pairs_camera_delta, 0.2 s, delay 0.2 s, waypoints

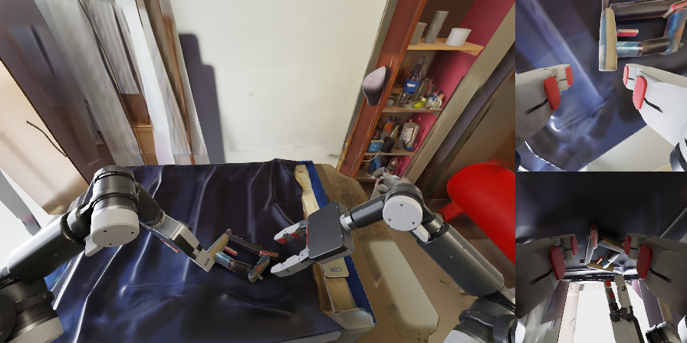R 68 273 732, -61 53 59, -17 65 -74, 96. L -202 271 714, 11 61 78, 85 35 -39, 106. Base. Camera 986, 1 -75 -66

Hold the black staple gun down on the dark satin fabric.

R: position x=+36 y=-5 z=+15 rotation rx=+0.7 ry=-5.9 rz=+0.1 grip=+10 | L: position x=+34 y=+14 z=-12 rotation rx=+0.1 ry=-0.8 rz=-0.7 grip=+1 | base forward=+0 left=+0 turn_left=-0.2
